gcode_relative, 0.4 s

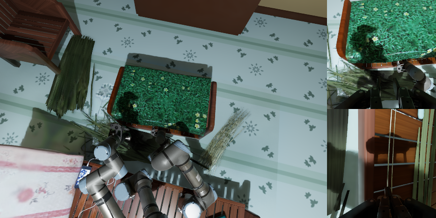R 575 102 18, 50 4 -87, 86 10 50, 2. L 370 301 625, 48 1 -88, 0 -100 -1, 28. Camera 238 12 1696, 30 8 -95, 24 -97 0

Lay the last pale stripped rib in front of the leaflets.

T1 G91 G1 X-0.2 Y0.0 Z0.3 A0.0 B0.0 C0.0 S0.0
T2 G91 G1 X0.0 Y0.0 Z0.0 A0.0 B0.0 C0.0 S28.8
